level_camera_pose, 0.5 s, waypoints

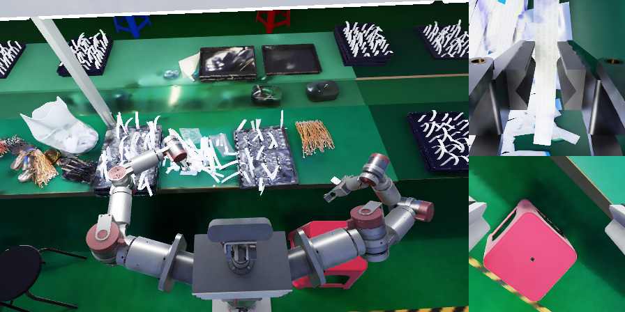R 449 1177 522, -4 95 31, 73 -18 65, 82. L -286 1277 718, 5 98 18, -21 18 -96, 16. Camera 1344, -2 85 52, 100 2 0
R612794381496595531573482565082 L429819429505598518479518404016

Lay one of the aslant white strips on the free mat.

L416824418500599510503510401010
